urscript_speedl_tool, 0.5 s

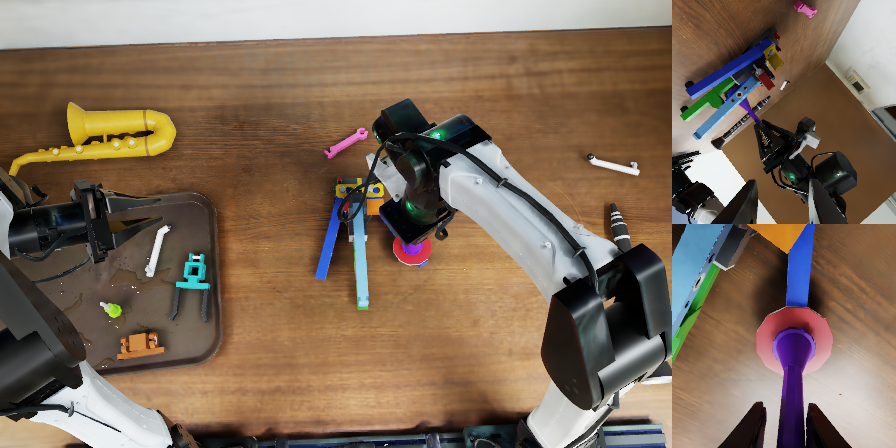R 117 774 291, 2 100 1, 81 -3 58, 21. L -256 709 296, 86 37 36, -5 -63 78, 25. Camera 890, 0 93 36, 100 0 0

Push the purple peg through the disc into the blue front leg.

speedl(in_tool([0.000, 0.000, 0.000, 0.01, 0.00, -1.80]), a=5) # right
rq_move(201) # right
speedl(in_tool([0.000, 0.000, 0.000, 0.00, 0.00, 0.00]), a=5) # left
rq_move(186) # left
